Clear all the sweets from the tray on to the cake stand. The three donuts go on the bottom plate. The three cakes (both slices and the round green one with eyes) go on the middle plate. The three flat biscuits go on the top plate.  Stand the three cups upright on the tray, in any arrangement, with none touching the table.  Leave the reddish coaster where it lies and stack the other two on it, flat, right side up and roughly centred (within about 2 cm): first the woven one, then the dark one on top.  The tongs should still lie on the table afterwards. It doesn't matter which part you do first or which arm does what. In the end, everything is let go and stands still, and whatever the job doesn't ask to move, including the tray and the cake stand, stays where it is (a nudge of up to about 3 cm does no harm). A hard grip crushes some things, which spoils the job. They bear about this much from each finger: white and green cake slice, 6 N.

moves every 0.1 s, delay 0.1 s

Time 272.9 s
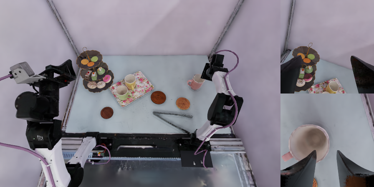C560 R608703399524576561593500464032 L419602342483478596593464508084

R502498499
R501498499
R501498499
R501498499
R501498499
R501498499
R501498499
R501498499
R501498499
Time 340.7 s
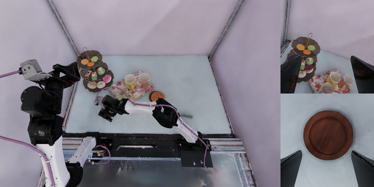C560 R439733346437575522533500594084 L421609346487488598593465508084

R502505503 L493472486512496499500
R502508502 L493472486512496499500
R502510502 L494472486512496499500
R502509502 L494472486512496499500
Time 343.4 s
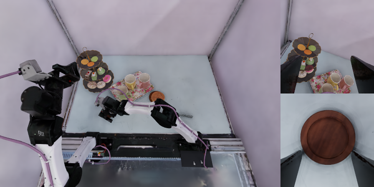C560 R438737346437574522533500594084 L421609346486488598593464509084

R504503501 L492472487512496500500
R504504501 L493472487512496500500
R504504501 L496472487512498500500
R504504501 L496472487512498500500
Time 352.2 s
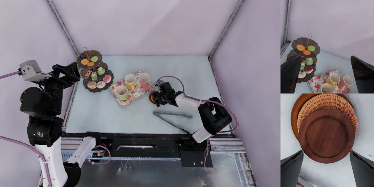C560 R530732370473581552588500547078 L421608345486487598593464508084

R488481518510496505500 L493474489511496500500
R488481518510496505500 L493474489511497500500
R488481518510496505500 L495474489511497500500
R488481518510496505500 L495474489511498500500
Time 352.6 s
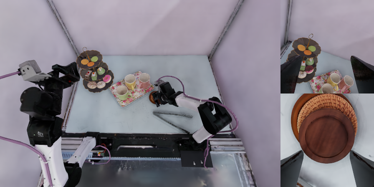C560 R530732370472580553588500547078 L420608345484487598593464510084

R488481518510496505500 L497474489511498500500
R488481518510496505500 L496474489511498500500
R489482517509496504500 L497474489511498500500
R490483514508497504500 L495474489511497500500
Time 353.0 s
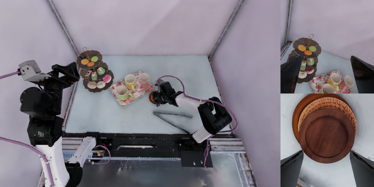C560 R530732371471579554588500548078 L420608345485487598593465510084

R492485511506498503500 L496474489511497500500
R493486510505499503500 L495474489511497500500
R493487509505499503500 L494474489511496500500
R493487509505500503500 L491474488511495500500
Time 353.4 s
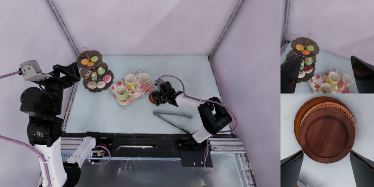C560 R529731372469578555587499550078 L421608345487487598593464508084

R493487509505500503500 L491474488511495500500
R494487509505500503500 L491474489511496500500
R494487509504500503500 L492474489511496500500
R494488508504500503500 L493474489511497500500
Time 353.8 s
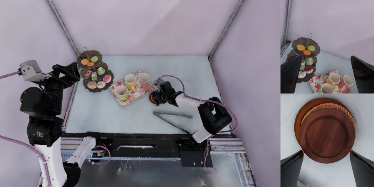C560 R529731373469578555587499550078 L420608345485487598593464510084

R494488508504500503500 L498474489511499500500
R494488508504500503500 L499474489511499500500
R494488508504500503500 L498474489511499500500
R494488508504500503500 L497474489511498499500
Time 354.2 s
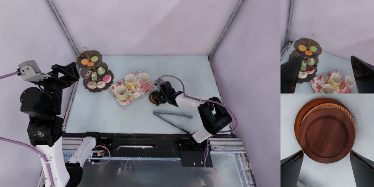C560 R529731373469577555587499550078 L420608345485487598593465509084

R494488508504500503500 L493474489511496500500
R495489507504500502500 L494474489511497499500
R496490506503500502500 L493474488511496500500
R496490506503500502500 L494474489511497500500
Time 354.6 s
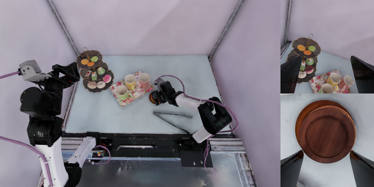C560 R528730373468577556587499550078 L420608345485487598593465509084

R496490506503500502500 L495474489511497500500
R496490505503500502500 L494474489511497499500
R496493505503500502500 L495474489511497499500
R496495505 L494474489511497499500
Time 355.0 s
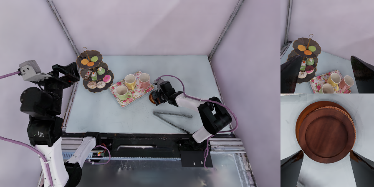C560 R528730373468576556587499550078 L420608345485487598593465509084

R497497505 L495474489511497500500
R498501503 L495474489511497500500
R499503502 L496474489511498500500
R500505500 L495474489511497499500
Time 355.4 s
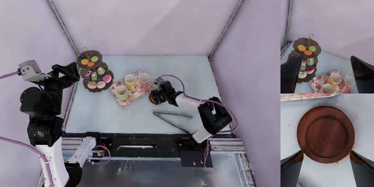C560 R527729375467574558587500550078 L420608345485487598593465509084

R501506499 L494474489511497499500
R501507497 L495474489511497499500
R502508497498500499514 L494474489511497500500
R502508496498500499507 L495474489511497500500
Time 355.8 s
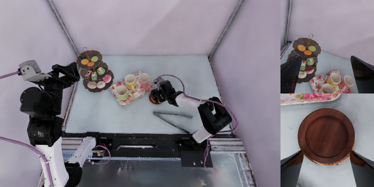C560 R527728376466573559587500550078 L420608345485487598593465509084

R502508496498500499506 L494474489511497500500
R502508496 L495474489511497499500
R503508496 L494474489511497499500
R503509496 L496474489511497499500
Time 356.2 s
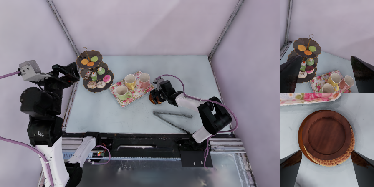C560 R527728376466573559587500550084 L420608345485487598593465509084

R505505492 L494474489511497500500
R507501488 L495474489511497500500
R510490483498500498500 L493474489511496500500
R512480480 L496474489511497499500
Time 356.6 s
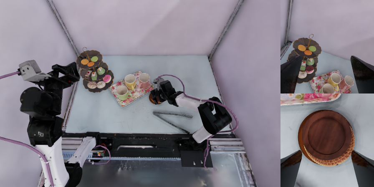C560 R527728375466573559587500550084 L420608345485487598593465510084

R515464477498501499500 L495474489511497499500
R518455476498503499500 L494474489511497500500
R522447475498505500500 L491474488511495500500
R525438477500507502500 L492474488511496500500
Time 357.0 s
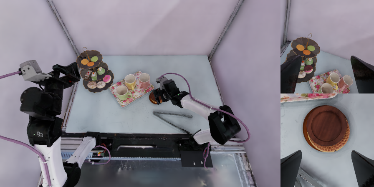C560 R530717371465571561587500550084 L420608345485487598593464509084

R529437475500509503500 L496474489511498500500
R532440472500511504500 L495474489511497500500
R534444468499512504500 L496474489511498500500
R535447466499513504500 L496474489511498500500
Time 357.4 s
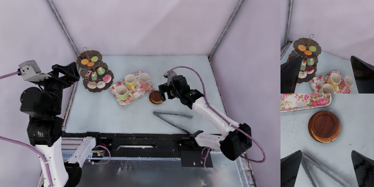C560 R536694366464564568589503545084 L420608345485487598593464510084

R537448464500514504500 L494474489511497500500
R537449464501515504500 L495474489511497500500
R537450464502515505500 L495474489511498500500
R537450464502516506500 L495474489511498500500
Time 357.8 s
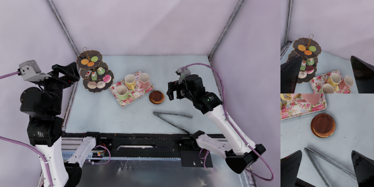C560 R544674357466556575593507537084 L420608345485487598593464510084

R537450465503517507500 L495474489511497500500
R537450465504517508500 L498474489511499500500
R537451466505517510500 L500474489511499499500
R536452467506517511500 L495474489511497499500
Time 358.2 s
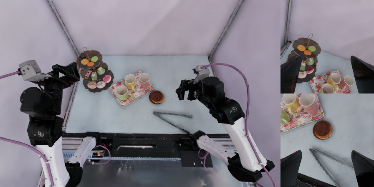C560 R553655347470544584595514527084 L421608345486487598593465509084

R533456469506515512500 L494474488511496499500
R529461473506514512500 L492474488511496500500
R523472478504511510500 L492474488511496500500
R519478482503510509500 L492474488511496500500
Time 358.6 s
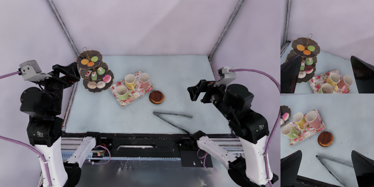C560 R562637338475529592595525518084 L421608345486487598593464509084

R514489489501507505500 L495474489511497500500
R510497494499506503500 L498474489511499500500
R506503497497504501500 L497474489511498499500
R505504498497503501500 L495474489511497499500
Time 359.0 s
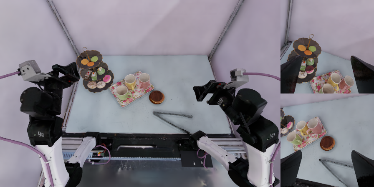C560 R565632335478525594594530514084 L420608345485487598593465509084

R504503498498503500500 L495474489511497499500
R503502499498502500500 L494474489511497500500
R503502499 L494474489511497500500
R504502499498503500500 L495476489511497500500
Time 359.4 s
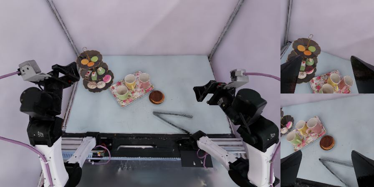C560 R565633334478525594594530514084 L420608345485486598593464509084

R504502499498503500500 L497478490510498500500
R504502499498503500500 L498479490510499500500
R503502499 L496480491509498500500
R503502500498503501500 L495481492508498500500
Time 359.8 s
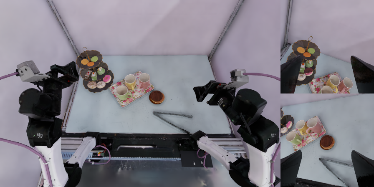C560 R565633334478525594594530514084 L420606344485484598593464509084

R504502500498503501500 L496482493508498500500
R505501500498503500500 L498482493508499500500
R505501500499503500500 L501482493508501500500
R503502500 L501482493508500500500
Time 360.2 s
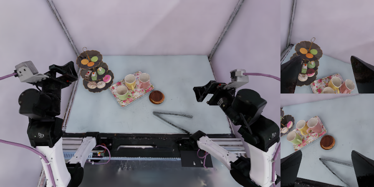C560 R565633334479525594594530513084 L419606344482484597593464511084

R501502500 L500482493508500500500
R500502499 L499482493508499500500
R500502499 L496482492508498500500
R500502499 L496483492508497500500
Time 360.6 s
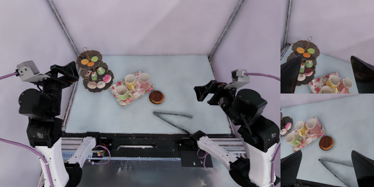C560 R566633334480525595595530512084 L420606344485484598593464508084

R500502499 L495483492508497500500
R501502499 L496482493508498500500
R502502500 L494483493507497500500
R503502500 L494483493507497500500
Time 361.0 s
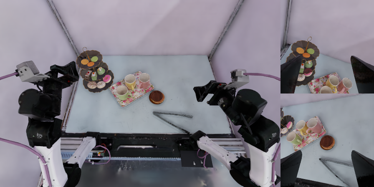C560 R565633334478525594594530514084 L420606344484484597593464509084

R503502500 L499483493507499500500
R502502500 L500483493507500500500
R502502500 L498483493507499500500
R501502500 L495483493507498500500
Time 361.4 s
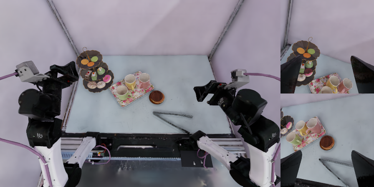C560 R566633334479525595594530513084 L420606344485484598593464508084

R501502500 L495483493507498500500
R501502499 L498483493507499500500
R500502499 L502484494507501500500
R500502499 L502484494507501500500
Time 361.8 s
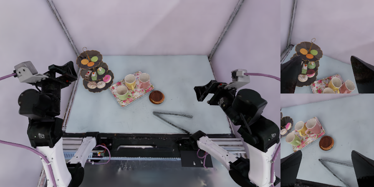C560 R566633334480525595595530512084 L419606344483483597593464511084

R500502499 L499484493507499500500
R500502499 L497484493507498500500
R500502499 L496484493507498500500
R501502499 L495484493507497500500
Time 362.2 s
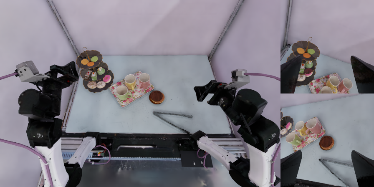C560 R566633334480525595595530512084 L420606344485483598593464508084

R501502500 L495484493507497500500
R502502500 L497484493507498500500
R502502500 L497484493507498500500
R502502500 L496484493507498500500
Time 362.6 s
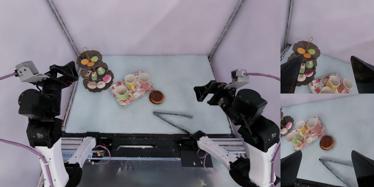C560 R566633334479525595594530513084 L420606344484484597593464509084

R501502499 L496484493507498500500
R500502499 L496484493507498500500
R500502499 L497484493507499500500
R500502499 L499484493507499500500
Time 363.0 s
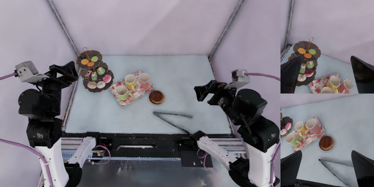C560 R566633334480525595595530511084 L419606344484484597593464510084

R500502499 L499484494507499500500
R500502499 L500484494507500500500
R500502499 L496484493507498500500
R500502499 L494484493507497500500
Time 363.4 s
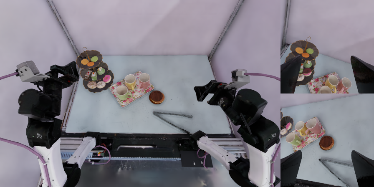C560 R566633334480525595595530512084 L420606344485484598593464508084

R501502499 L496484493507498500500
R502502500 L499484494507499500500
R503502500 L499484494507499500500
R503502500 L498484493507499500500
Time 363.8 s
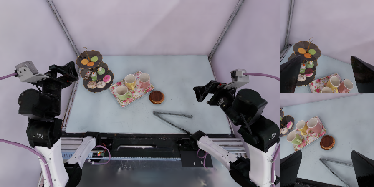C560 R565633334479525594594530513084 L420606344484484597593464509084

R502502500 L495484493507498501500
R501502500 L494484493507497501500
R501502499 L497484493507498501500
R500502499 L501484494507501500500
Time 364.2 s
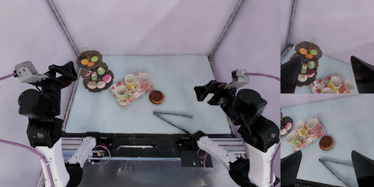C560 R566633334480525595595530512084 L419606344482484597593464511084

R501502499 L500484494507500500500
R500502499 L495484493507497500500
R501502499 L498484493507499500500
R501502499 L497484493507499500500
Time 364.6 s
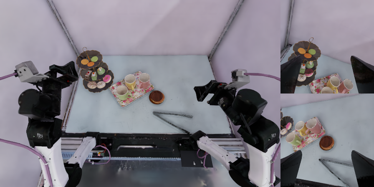C560 R566633334480525595594530512084 L420606344484484597593464509084

R501502500 L496484493507498500500
R501502500 L497484493507498500500
R501502499 L500484494507500500500
R500502499 L499484494507499500500
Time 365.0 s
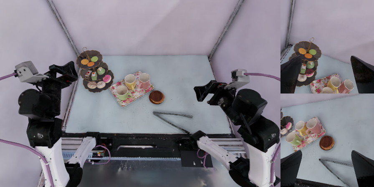C560 R566633334480525595595530512084 L420606344484484597593464509084

R500502499 L495484493507497500500
R501502499 L495484493507497500500
R501502499 L495484493507498500500
R502502500 L495484493507498501500
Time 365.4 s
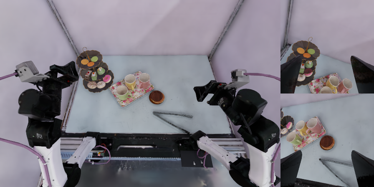C560 R566633334479525594594530513084 L420606344484484597593463509084

R502502500 L497484493507498501500
R502502500 L500484494507500500500
R501502500 L501484494507501500500
R501502500 L496484493507498500500
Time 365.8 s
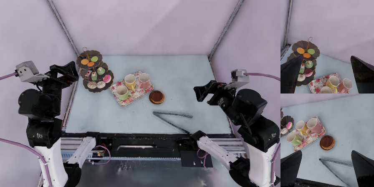C560 R566633334479525594594530513084 L420606344485484597593464508084

R501502499 L495484493507498500500
R501502500 L500484494507500500500
R501502500 L501484494507500500500
R502502500 L501484494507500500500
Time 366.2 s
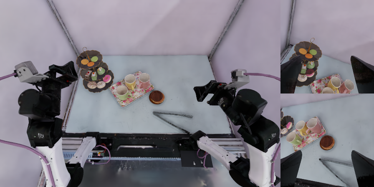C560 R566633334479525594594530513084 L419606344483483597593464510084

R502502500 L498484494507499500500
R502502500 L493484493507496500500
R501502500 L493484493507496500500
R501502500 L497484493507499500500
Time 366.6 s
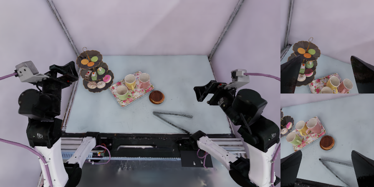C560 R566633334479525595594530512084 L420606344484484597593464509084

R501502499 L497484493507499500500
R501502500 L497484493507499500500
R501502499 L500484494507500500500
R500502499 L502484494507501500500
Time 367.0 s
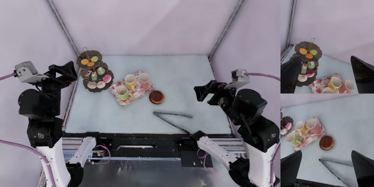C560 R566633334480525595595530512084 L419606344482483597593464511084

R500502499 L501484494507500500500
R500502499 L498484494507499500500
R500502499 L497484493507498500500
R500502499 L495484493507497500500
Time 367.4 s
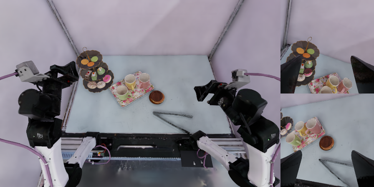C560 R566633334480525595594531512084 L420606344485483597593464508084

R500502499 L496484493507498500500
R500502499 L496484493507498500500
R500502499 L496484493507498500500
R502502500 L498484493507499500500
